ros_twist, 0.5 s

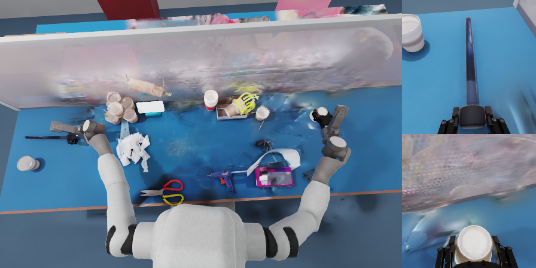R 550 -623 115, 85 -18 -50, -21 -98 0, 56. L 428 736 44, 1 83 -56, 100 -2 -1, 40. Camera 137 -17 1119, 28 2 -96, 1 -100 -2

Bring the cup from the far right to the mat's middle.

right_twist: {linear: {x: 0.000, y: 0.000, z: 0.000}, angular: {x: 0.00, y: 0.00, z: 0.00}}
right_gripper: {position: 0.016}
left_twist: {linear: {x: -0.001, y: -0.001, z: -0.017}, angular: {x: -0.01, y: -0.01, z: 0.00}}
left_gripper: {position: 0.000}
